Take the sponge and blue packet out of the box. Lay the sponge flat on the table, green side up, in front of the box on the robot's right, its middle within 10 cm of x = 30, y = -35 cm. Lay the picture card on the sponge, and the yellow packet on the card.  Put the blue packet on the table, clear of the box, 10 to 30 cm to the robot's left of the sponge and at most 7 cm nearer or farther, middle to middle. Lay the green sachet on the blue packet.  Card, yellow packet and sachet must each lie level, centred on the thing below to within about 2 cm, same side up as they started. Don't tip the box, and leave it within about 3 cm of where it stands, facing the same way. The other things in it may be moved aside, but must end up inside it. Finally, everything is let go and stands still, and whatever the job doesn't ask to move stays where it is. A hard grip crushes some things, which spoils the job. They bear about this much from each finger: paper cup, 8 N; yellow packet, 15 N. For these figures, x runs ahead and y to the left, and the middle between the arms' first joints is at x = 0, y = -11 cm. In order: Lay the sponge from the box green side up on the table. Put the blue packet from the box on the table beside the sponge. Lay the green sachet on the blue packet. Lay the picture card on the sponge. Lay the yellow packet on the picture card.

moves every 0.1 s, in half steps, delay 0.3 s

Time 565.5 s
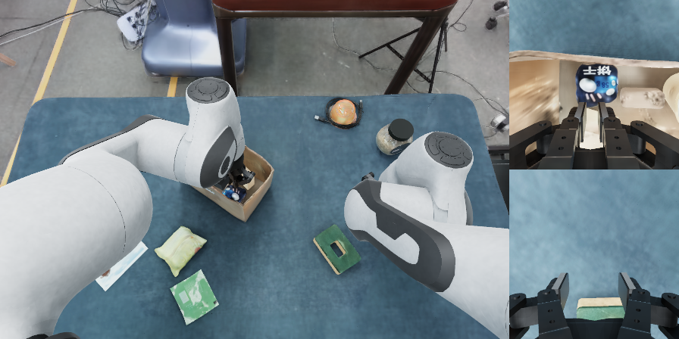C567 R573693304500600500551500414046e560556215 L488690322506599490415510552013e445566235

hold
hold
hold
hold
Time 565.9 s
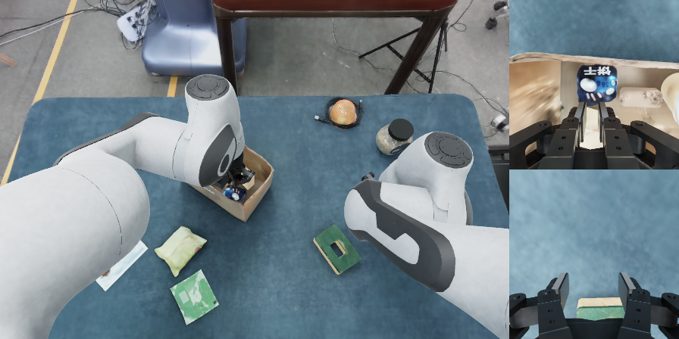C567 R573693304500600500551500414046e560556215 L488689322506599490415510552013e445566234

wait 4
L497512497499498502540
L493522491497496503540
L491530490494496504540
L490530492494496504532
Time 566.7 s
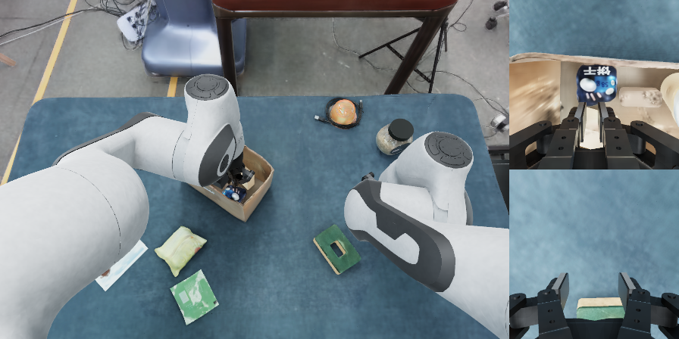C567 R573693304500600500551500414046e560556215 L487690322506599490415510552014e445566234

L492528492494496504523
L493526491495496502514
L496530494
L496534494497498501500
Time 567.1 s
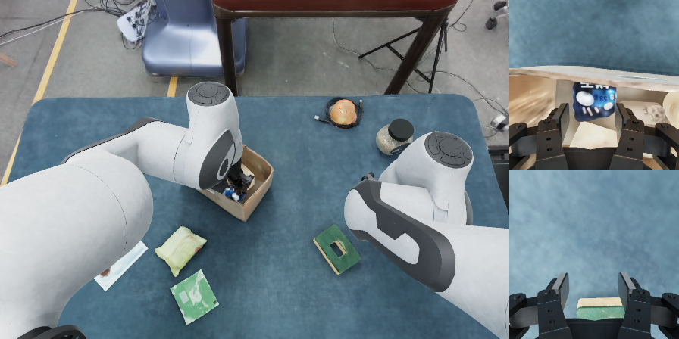C567 R573693304500600500551500414046e560556215 L485695320504599486413510549048e445567236

L500536496
L501532498
L502522501
L502518501
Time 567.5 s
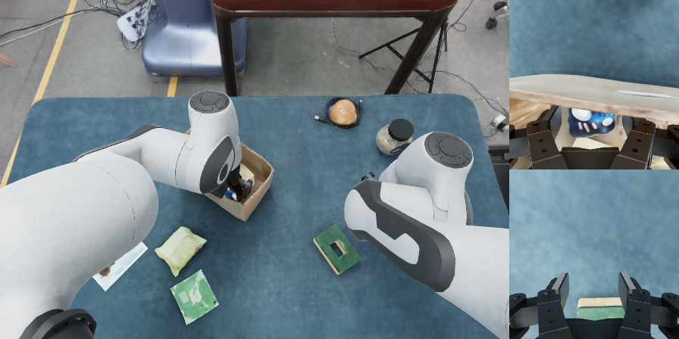C567 R573693304500600500551500414046e560556215 L484702318503598483413511547057e445569239

L501516503
L503516503
L501514503
L504512506
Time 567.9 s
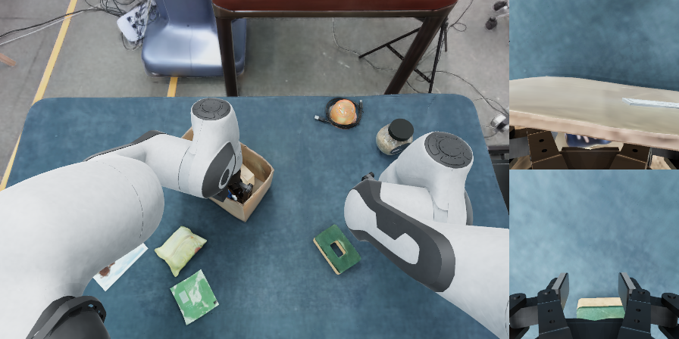C567 R573693304500600500551500414046e560556215 L485706317503598483413511547057e446571241

L505512509
L505512509502498501500
L502508505
L501504503e492502503
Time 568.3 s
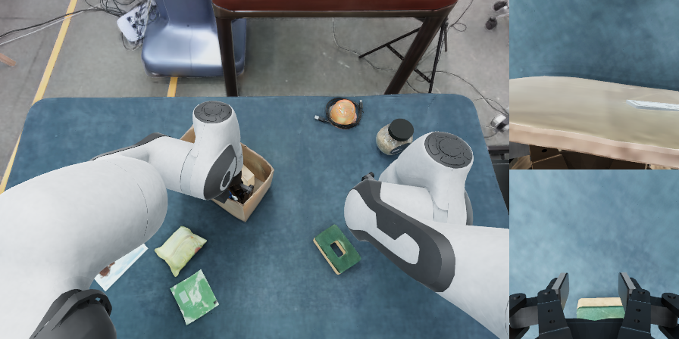C567 R573693304500600500551500414046e560556215 L485708317503598483413511547057e447573242

L499500502e492500503
hold
hold
hold
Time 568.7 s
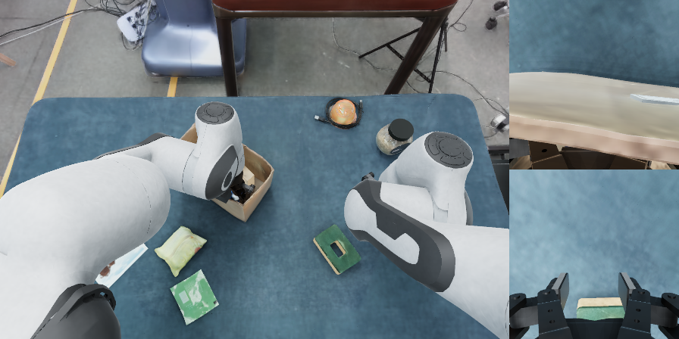C567 R573693304500600500551500414046e560556215 L486709318503599483412510547057e447573243

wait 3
L502510501
L503520503
L503516503
L501504503
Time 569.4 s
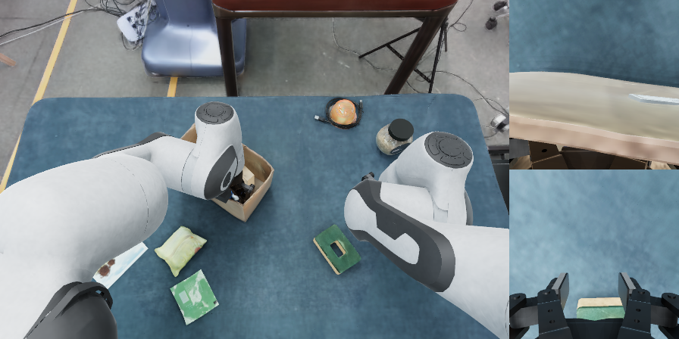C567 R573693304500600500551500414046e560556215 L486710318503599483412510547057e446574244

L500494500502500501460
L501496498500500500460
L499500497500500500460
L499504497500500500467
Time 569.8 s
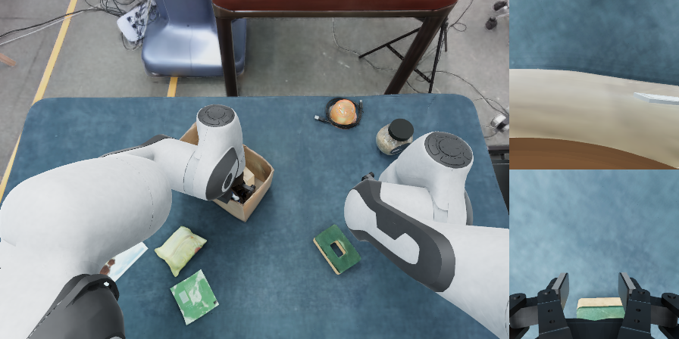C567 R573693304500600500551500414046e560556215 L486712319503599484412510547056e446575245

L499504497500500500467
L499502497500500500467
hold
hold
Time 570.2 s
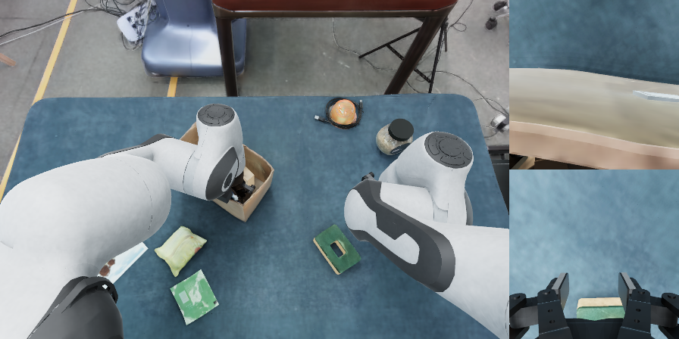C567 R573693304500600500551500414046e560556215 L486712319503599484412510546046e446574245

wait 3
L499502497
hold
hold
L497482501
L498460504
L497440507
L499436508
L500440506
L500438506
L501412503
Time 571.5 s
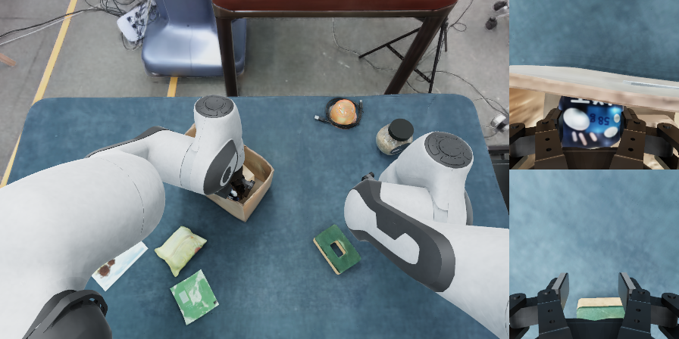C567 R573693304500600500551500414046e560556215 L486704320503599484412510546046e446572241

L500396500
L501388498
L501392498
L501394498
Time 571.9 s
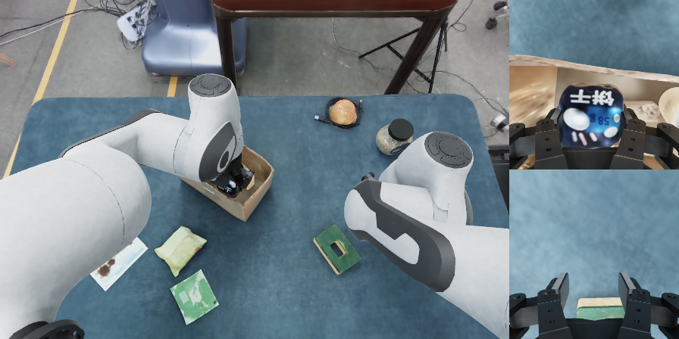C567 R573693304500600500551500414046e560556215 L486689321503599484412510546046e444567236

L501392498
L498434499
L498480499
L500512500
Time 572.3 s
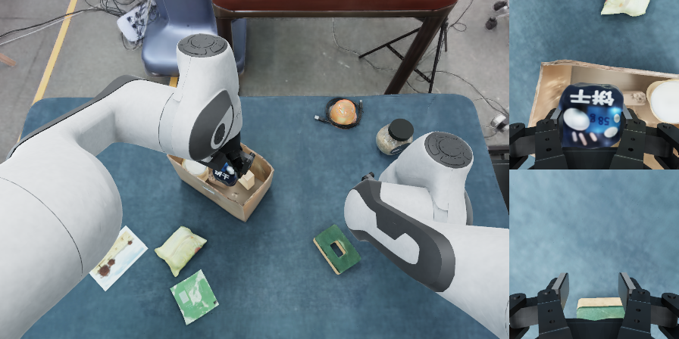C567 R573693304500600500551500414046e560556215 L486667321503599484412510546046e442561227

L502504501
L502490501
L499496497
hold
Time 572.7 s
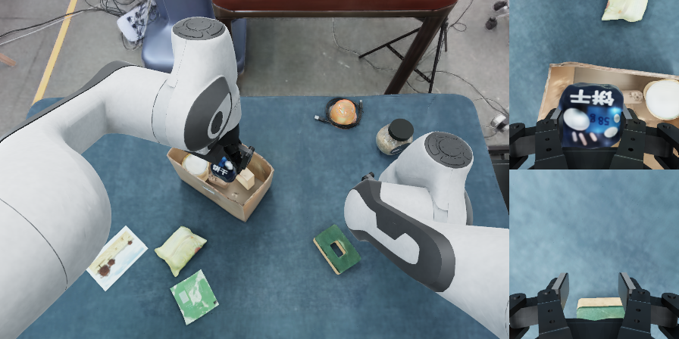C567 R573693304500600500551500414046e560556215 L486663321503599484412510546046e442560226

hold
hold
hold
hold
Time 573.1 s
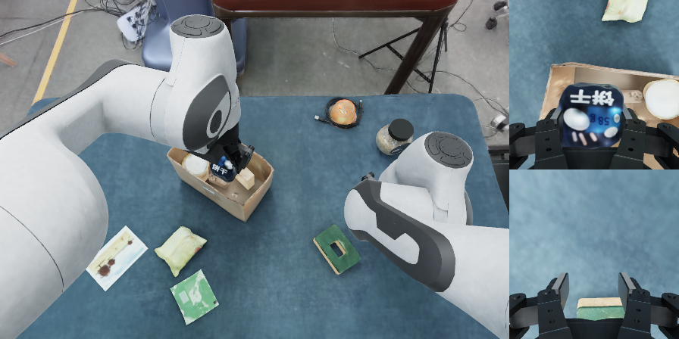C567 R573693304500600500551500414046e560556215 L486662321503599484412510546046e442560225

hold
L520500478500486500490
L539500453500470500490
L532502459500480500490
L523502460502480501490
L521506459500468500490
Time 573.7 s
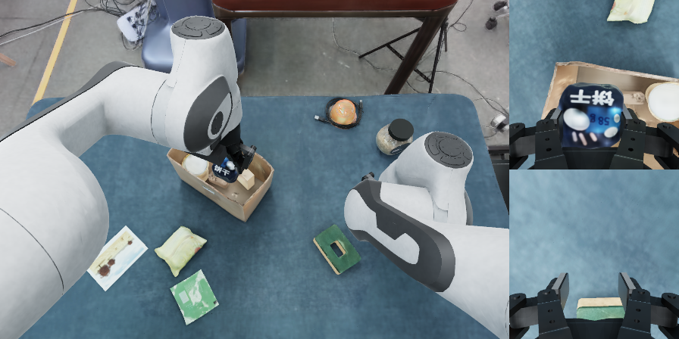C567 R573693304500600500551500414046e560556215 L488662319504599484409511540046e442559224

L531508435500464500490
L534508428502464501490
L522516436502464501490
L520526437500464500490
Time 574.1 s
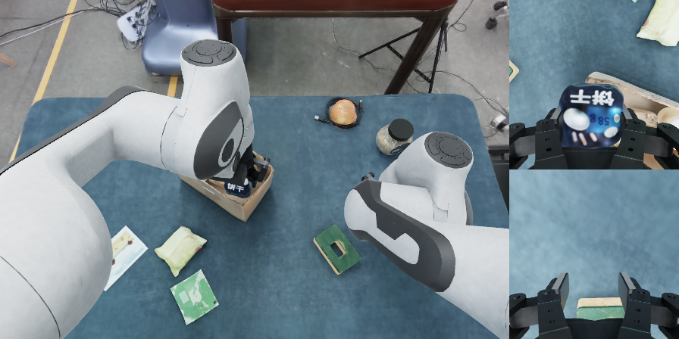C567 R573693304500600500551500414046e560556215 L494663309507599485403511521046e442557217

L512518460500478500490
L512522462503482499490
L511528457502474501490
L513532453500478500490
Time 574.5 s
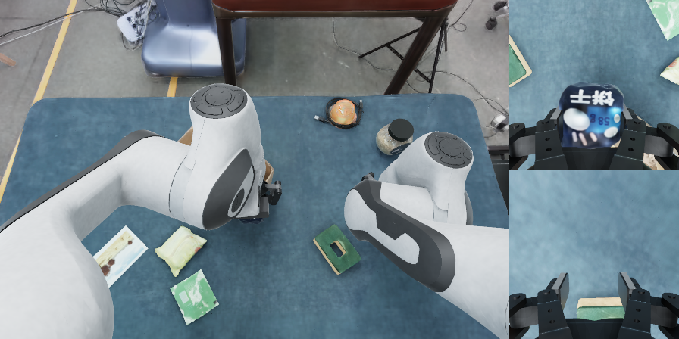C567 R573693304500600500551500414046e560556215 L499666296510599487401510496046e442554208

L515538459500480500490
L512542466501476498490
L511552457502478501490
L516556457502480501490
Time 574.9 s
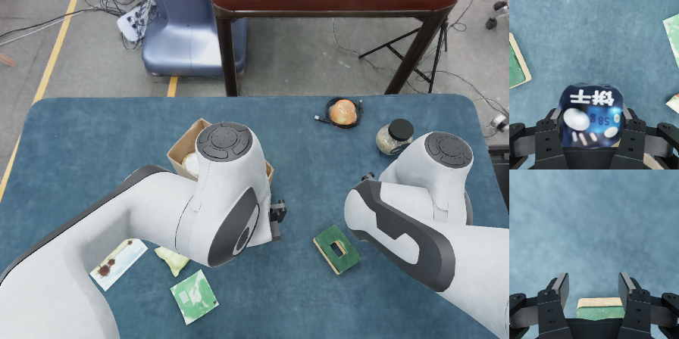C567 R573693304500600500551500414046e560556215 L502672288512599489402510481046e442553204

L515554465500480500490
L512556470501482498490
L512562472501484498490
L513562475502484501490
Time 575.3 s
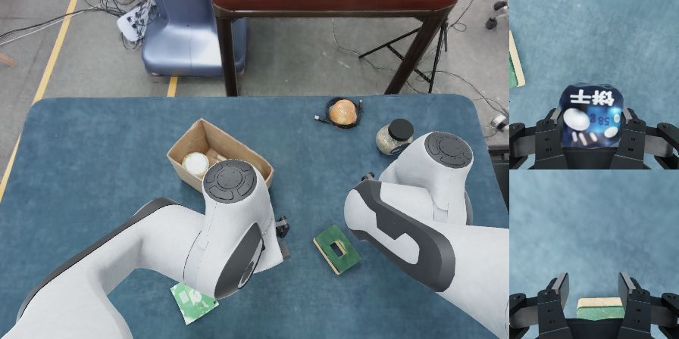C567 R573693304500600500551500414046e560556215 L505682280514599492407510465046e443553203

L511556479500486500490
L509556489502494501490
L504558495
L501568498
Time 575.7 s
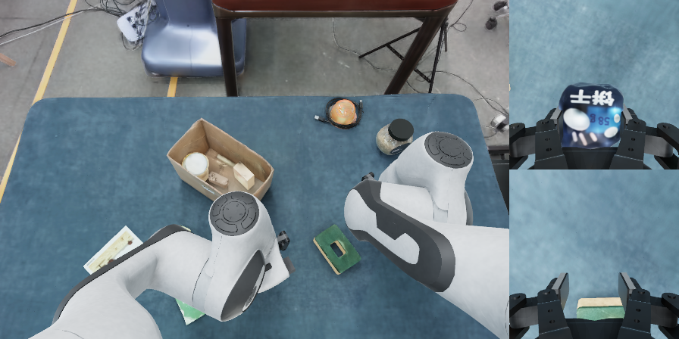C567 R573693304500600500551500414046e560556215 L507694274515599493412510454046e446555209

L500570500
L500548504
L502532505
L501512503
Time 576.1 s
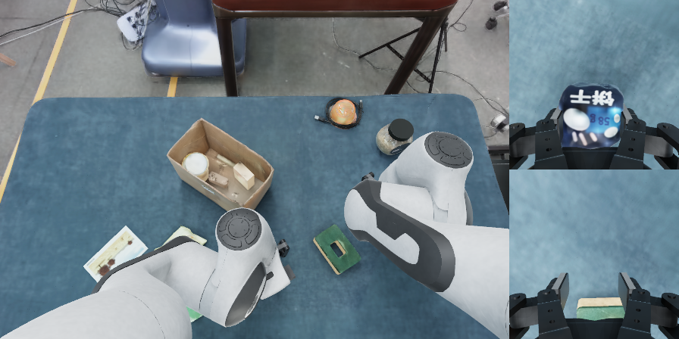C567 R573693304500600500551500414046e560556215 L507707272515599494412510453046e450559218

L500504500
L500500500500500500520
L500500500500500500520
L500500500500500500520
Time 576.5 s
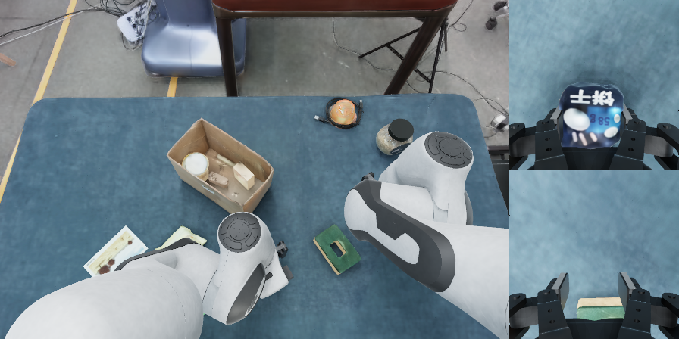C567 R573693304500600500551500414046e560556215 L507713273515599494412510453046e452562224

L500500500500500500514
L500500500500500500505
hold
hold
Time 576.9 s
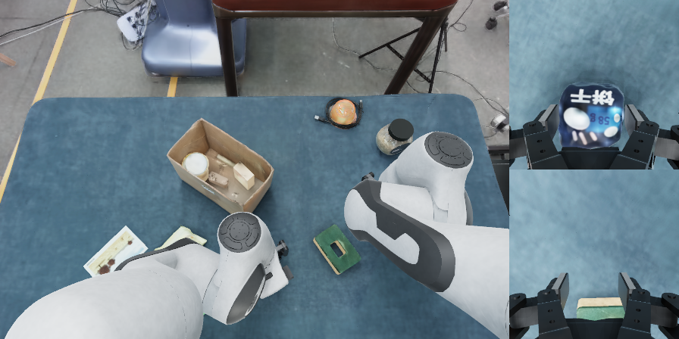C567 R573693304500600500551500414046e560556215 L507712273515599494412511453063e452562224

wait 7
L500476500
L500450500
L499432497
L498436495
R474502489 L469468485494500500460
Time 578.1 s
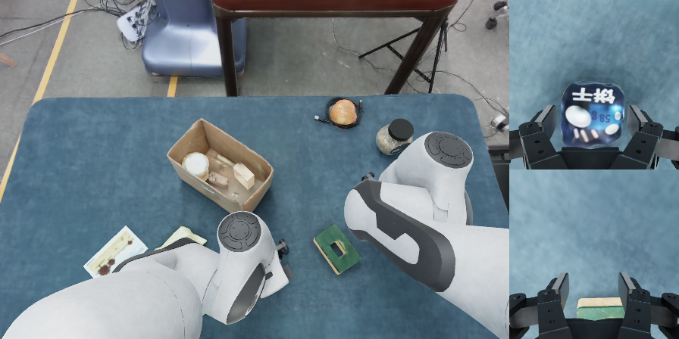C567 R573693304500600500551500414046e560556215 L508710273515599494413511453066e451561222

R446504478 L444492474488500497460
R432504472499498502500 L428504470489500495460
R437500474 L435500473491502496460
R445502477 L439494470489502495460
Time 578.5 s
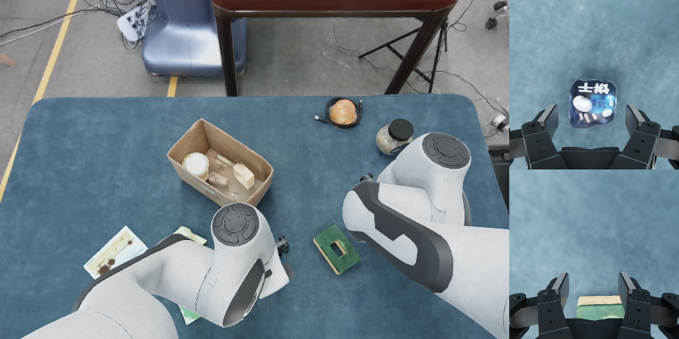C567 R570694303500600499551499414046e560556214 L504700271515598492413510452058e447556211

R441502475 L438496472488502497466
R435504473499502502500 L433498474489500495476
R439502475 L436498471489500495486
R443502476 L438498472489502495500
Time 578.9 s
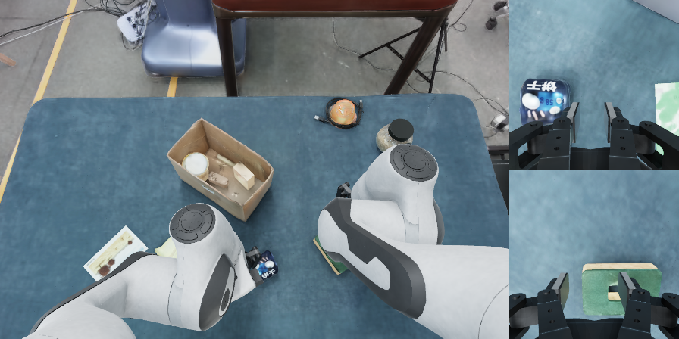C567 R557694298499600499552499415046e557554211 L491700266518597484413508452019e443554206

R439502475 L435498473490502498500
R438502472501500503500 L435498473488502497500
R439504475 L434498472489502495500
R441502475 L434496472489500495499
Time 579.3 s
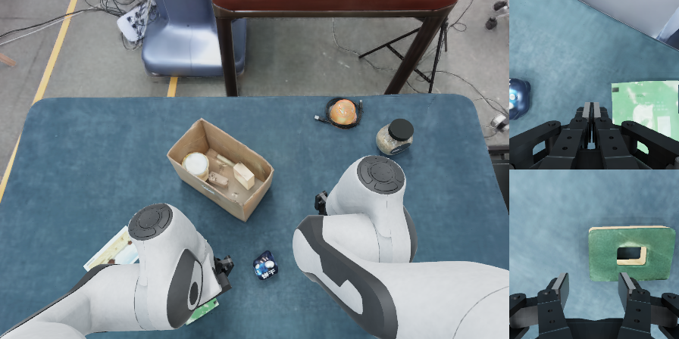C567 R544695292499600498552499414046e554554209 L478699260521595476413507452001e439552201

R441502475499500502500 L434498472490500498499
R439502475 L435498473490502498499
R439504475 L433498474490502498499
R441504475 L434498472488502497499
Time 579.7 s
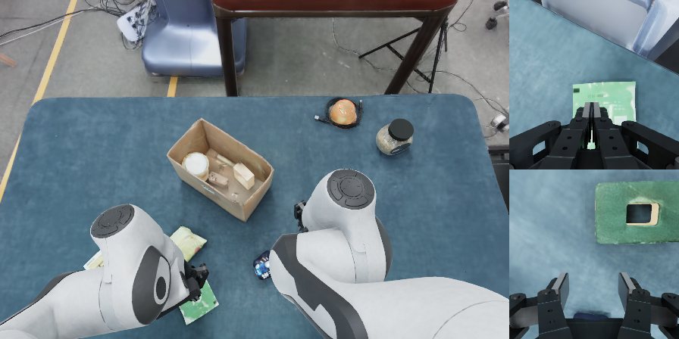C567 R532696287497600498552500414046e552553207 L465699254523592469413506451001e436552198

R441504475 L434496472488502497499
R439504475499500502500 L461498484494502498499
R437504474 L489498495
R440504477 L504500500
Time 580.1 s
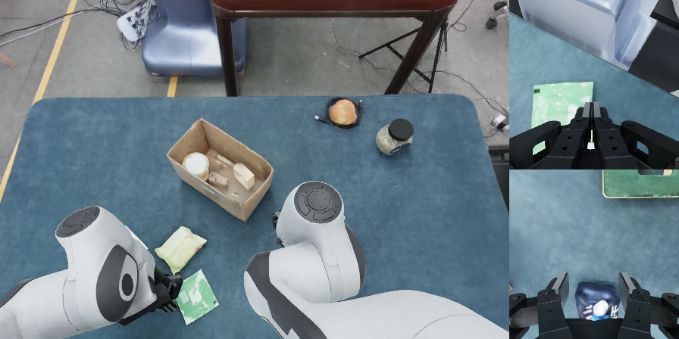C567 R519697282497600497552500415046e549553206 L452699249525589462413504451001e434551196

R439504479499500502500
R438506478
R438506477
R436506476499502502500
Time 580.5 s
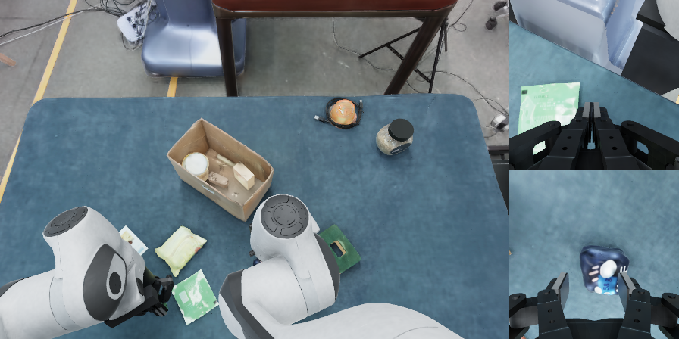C567 R506698277496600497552499415046e546554206 L449698248525588460412504452001e433551195

R444504479
R445506481
R466504488
R473502491
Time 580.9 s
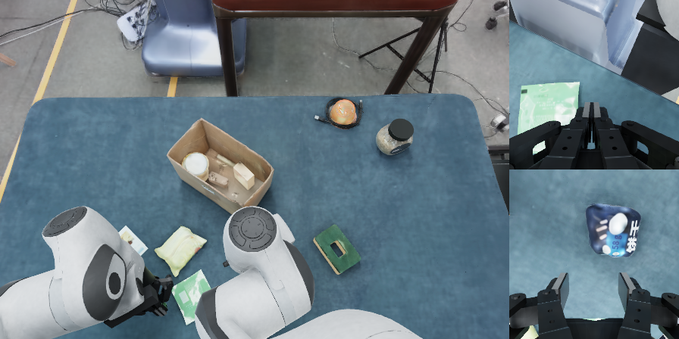C567 R494699272495600496552499414046e544554207 L449698248525588460412504452001e433551195

R475502492499500502500
R468502489
R476502490
R484502496
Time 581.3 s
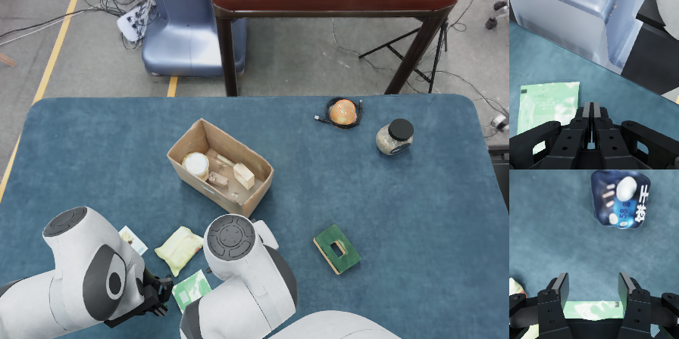C567 R486699269495600496552499414046e542555208 L449698248525588460412503452001e433551196

R484502496
R484502496
R484500496
R484500496
